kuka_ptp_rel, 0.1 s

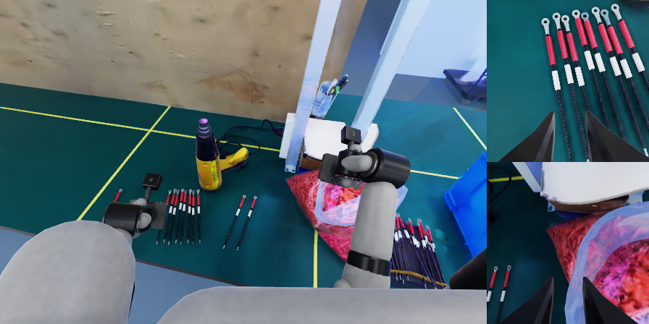R joints 17 -10 1 -139 2 85 5, 515 -176 204, 65 5 -76, -15 -97 -20, 25. L joints 24 24 13 -125 1 60 -24, 463 303 66, 57 -8 -82, -14 -99 -1, 27. Torso joints 720. Base. Camera 66 60 690, 70 -1 -71, 1 -100 2

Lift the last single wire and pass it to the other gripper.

R: PTP_REL {A1 0.00, A2 0.01, A3 0.00, A4 0.09, A5 1.36, A6 0.00, A7 1.02}
R: GRIP(25.5)
L: PTP_REL {A1 0.00, A2 0.00, A3 -0.14, A4 0.00, A5 0.00, A6 0.02, A7 0.00}
L: GRIP(30.1)
